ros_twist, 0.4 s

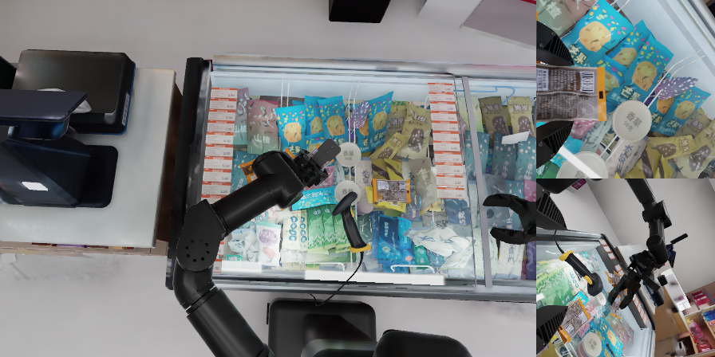R 386 -297 191, 8 98 -19, 88 -16 -45, 86. L 563 116 12, 45 -28 -85, -68 -72 -13, 66. Camera 237 247 1078, 24 1 -97, 4 -100 0

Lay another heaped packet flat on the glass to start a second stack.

right_twist: {linear: {x: 0.000, y: 0.000, z: 0.000}, angular: {x: 0.00, y: 0.00, z: 0.00}}
right_gripper: {position: 0.086}
left_twist: {linear: {x: 0.006, y: -0.006, z: 0.073}, angular: {x: 0.01, y: -0.01, z: -0.04}}
left_gripper: {position: 0.056}
